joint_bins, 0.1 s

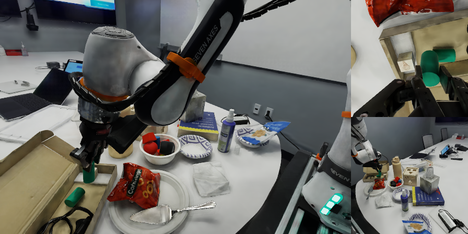R joints 27 28 15 -117 -33 160 38, 489 449 111, 26 14 -95, -49 87 -1, 30. Camera 75 565 446, 63 -65 -43, -70 -71 6

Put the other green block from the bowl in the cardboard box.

134 132 125 134 125 118 131 1
